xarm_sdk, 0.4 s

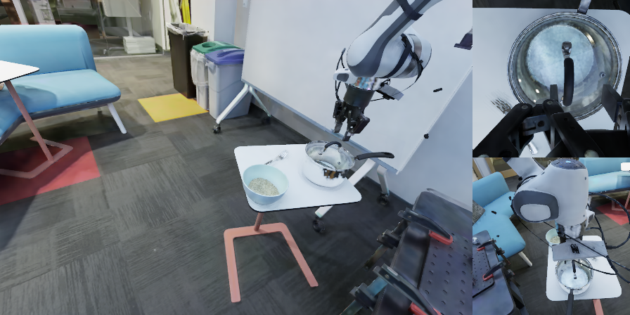R 458 -311 190, 0 0 -100, -83 55 0, 46. Camera 304 454 561, 49 -64 -60, -74 -66 10
arm.set_servo_cartesian([457.9, -310.8, 190.2, 179.9, -0.1, -123.6])
arm.set_gripper_position(453)

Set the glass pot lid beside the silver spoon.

arm.set_servo_cartesian([462.6, -310.9, 170.1, 179.8, 0.0, -123.6])
arm.set_gripper_position(459)
